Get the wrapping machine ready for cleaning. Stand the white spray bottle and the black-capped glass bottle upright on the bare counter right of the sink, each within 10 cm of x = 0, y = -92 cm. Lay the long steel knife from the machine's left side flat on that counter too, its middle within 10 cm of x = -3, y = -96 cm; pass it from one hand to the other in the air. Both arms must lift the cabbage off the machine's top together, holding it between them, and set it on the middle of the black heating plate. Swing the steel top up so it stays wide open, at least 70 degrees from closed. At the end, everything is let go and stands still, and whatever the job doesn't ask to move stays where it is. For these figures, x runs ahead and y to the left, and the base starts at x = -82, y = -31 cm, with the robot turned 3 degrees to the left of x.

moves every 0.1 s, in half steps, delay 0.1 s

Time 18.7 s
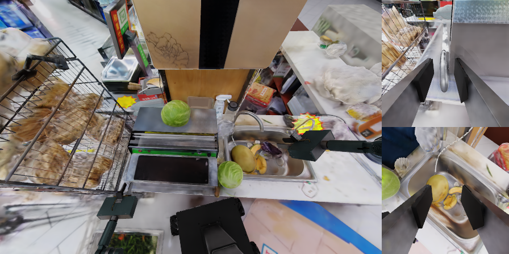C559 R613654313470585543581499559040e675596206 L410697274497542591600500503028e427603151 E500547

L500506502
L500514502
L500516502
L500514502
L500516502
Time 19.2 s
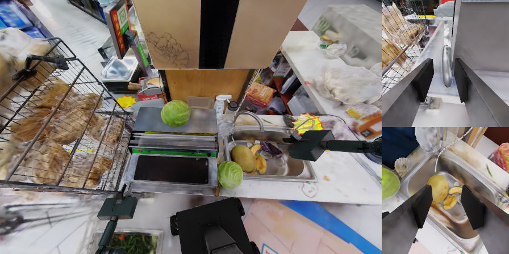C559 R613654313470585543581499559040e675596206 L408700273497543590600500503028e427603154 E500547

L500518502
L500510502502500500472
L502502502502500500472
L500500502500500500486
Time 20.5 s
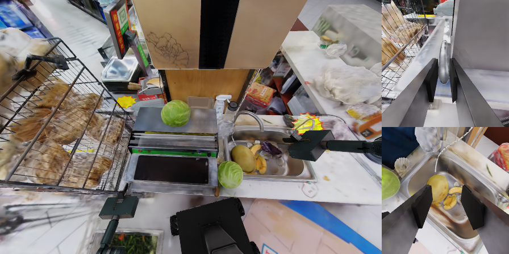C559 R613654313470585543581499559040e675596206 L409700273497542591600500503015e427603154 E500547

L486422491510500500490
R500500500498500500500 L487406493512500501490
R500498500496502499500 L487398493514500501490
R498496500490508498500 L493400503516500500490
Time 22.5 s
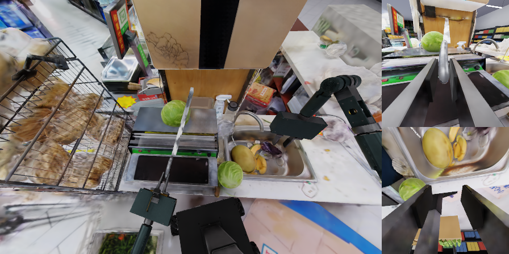C559 R600642306493597476596500473040e635597247 L477647277531503595595500469015e441600135 E500547

R426478457498544498500 L615494497497524503490
R419476451502544498500 L617494499497526503490
R413476448505544497500 L617498499495528505490
R413476448505544497500 L616500501492530507490
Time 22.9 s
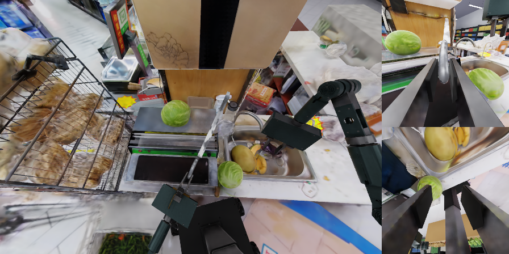C559 R584638298488597480582498442040e622599239 L502647276548507587587501452015e440602141 E500547

R415476448505544497500 L616502503492532507490
R430480456502536498500 L616504505492532508490
R443484463502528498500 L616504505490532508490
R464490476502518498500e502502490 L616504505490532508490
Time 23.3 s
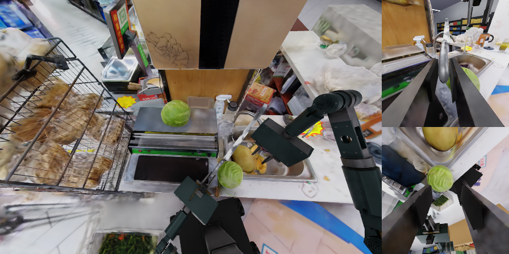C559 R569634289486598488561499421040e610600228 L527648276567516573574501432015e435605156 E500547

R477494485500508500500e521504507 L616504505492534508490
R499498496 L591502506494526507490
L564500506497518505490
L534498504498510502490
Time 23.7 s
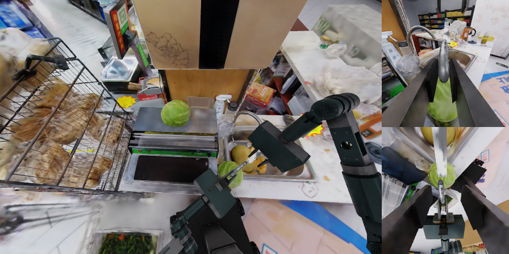C559 R565633286485598490555500417040e610600226 L547650277579524556558500419015e432606176 E500547

Re514502511 L507498504
Re514502511
hold
hold
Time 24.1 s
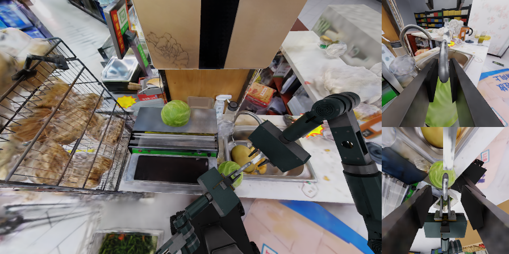C559 R565632286485598490555500417040e612600227 L550650277581525554556500417015e433605181 E500547

hold
hold
R498512500
R496524499
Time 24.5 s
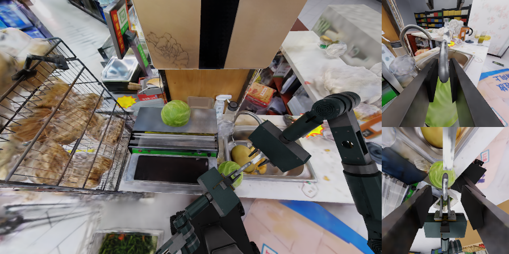C559 R565633286485598490555500417040e612600227 L550650277581525554556500417015e433605181 E500547

R497540497
R497550497e526508494
R497548495e528508496
R498544498
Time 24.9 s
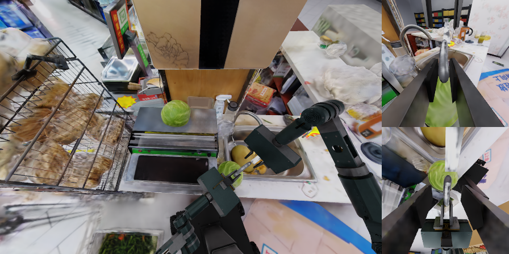C559 R563641287485598490555500417040e614601226 L550650277581525554556500417015e433605181 E500547

R497538495
R497532495
R499518496500502500460
R500506498500502500460
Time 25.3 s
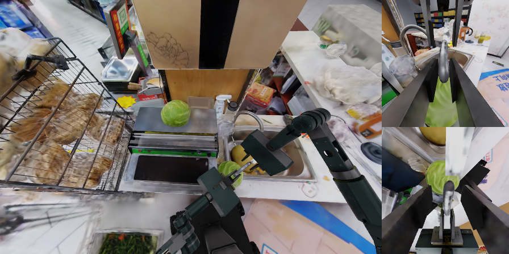C559 R562648286485598490555500417029e616602224 L550650277581525554556500417015e432605181 E500547

R500502500500500500482e509500506
R500500500500500500485e508500508
R502502498500500500486
R500500500500500500486
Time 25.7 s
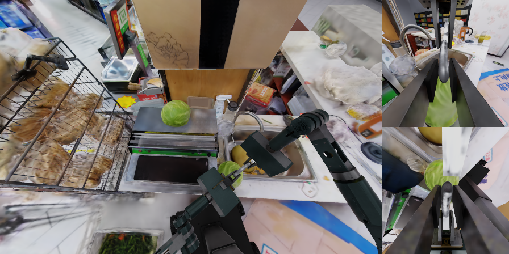C559 R562648285485598490555500416015e617602224 L550650277581525554555500417015e432605181 E500547

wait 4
L500500500500500500529
L502500500500500500529
L500500500500500502515
hold
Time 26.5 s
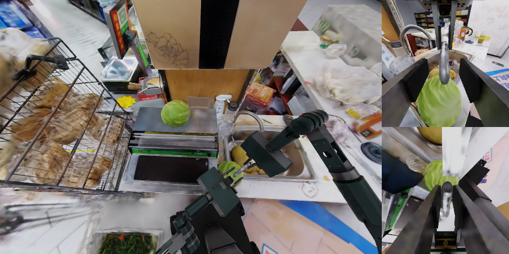C559 R563649285485598490555499416015e617602224 L550649277581525554556500417043e432605181 E500547

hold
hold
L498500498
L493500494
R513502499500498500490 L479494485
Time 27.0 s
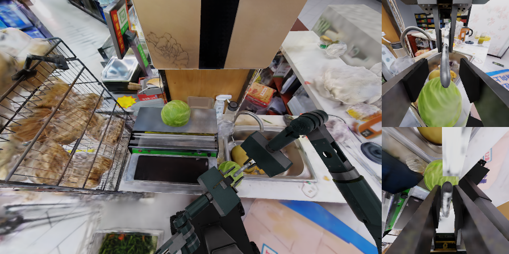C559 R563649285485598490555499416015e618602224 L550648278581524554556500417043e432605181 E500547

R523502499498494500490 L464490478
R552504497498488500490 L448486486498494502500
R577506497500482502490 L437482496495488503500
R602510494500478500490 L427474525488478508500
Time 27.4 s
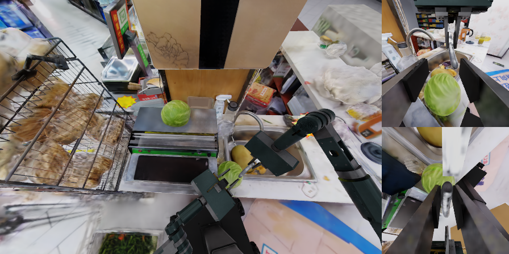C559 R570649285485598488561500421015e623603225 L542645275579525556558499419043e426604176 E500547

R614510495498476500490 L419468550483470511500
R620510494498474500490 L416458563481466510500
R620510496500474500490 L416458565481464510500
R620510494498476500490 L417456568481464510500
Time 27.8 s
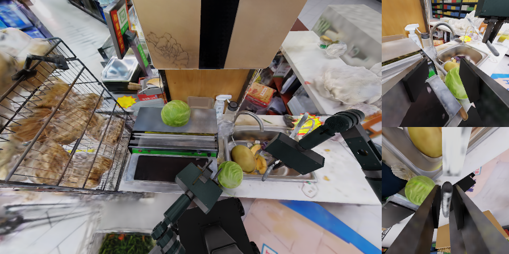C559 R593650284487598485576500434015e641604223 L524639285562540568575496434043e426605169 E500547

R621508490498476500490 L417456568481464512500
R620506488498476500490 L418452566483466511500
R618504485498476500490 L418450566484470509500
R618502485498478500490 L420448566485476511500
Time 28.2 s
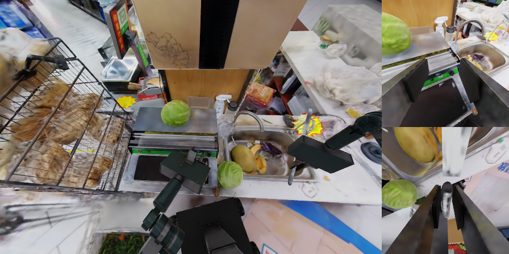C559 R617652282489598481587500450015e660601221 L506631298539555574590495456043e435606172 E500547

R619500482498478500490e595464478 L422442566488480510500
R617498479498478500490e592460474 L420442562490486508500
R620498476498478498490 L421440560490490508500
R619496473498480498490 L419436560490494508507
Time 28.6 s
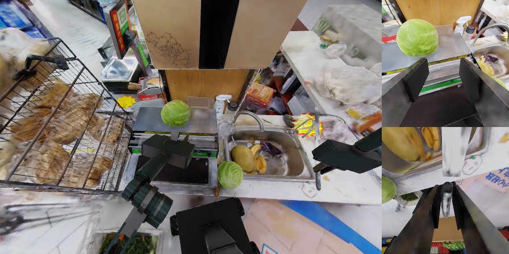C559 R641651278491597478594501466015e679594216 L489621311525565571595498469043e435604187 E500547

R617494473498480500490 L421434560492498508507
R617496473496478499490 L419432558494504507508
R617496473497478497490 L420430554495508505506
R616496475497478497490 L419428551495512505508
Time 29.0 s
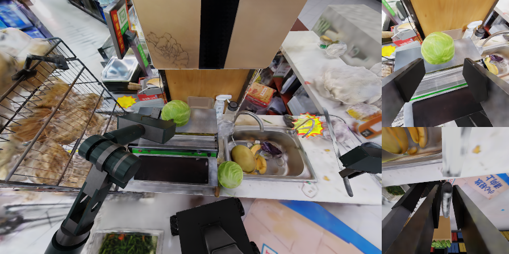C559 R665650272495597476599501483015e693585209 L473607323523571567595499468054e428596205 E500547

R616498477496476499490 L421428552495516505506
R617498479496476499490 L419424551495516505507
R618498477496476499490 L419424549495518503506
R615500479497476497490 L421424550497518503508
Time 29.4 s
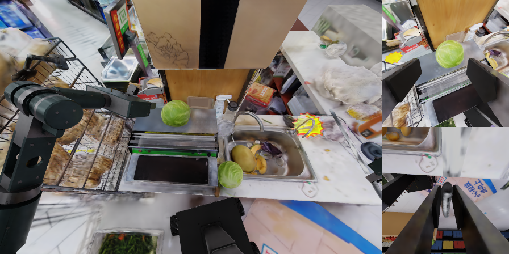C559 R690649268500596473600501502015e702576204 L458593333529575559590500456065e416583220 E500547

R615502479497474497490 L419424549497518503506
R617502481496474499490 L421424550495520503507
R617502481494474499490 L419424549495518503506
R615502481495474497490 L438438539497514503505
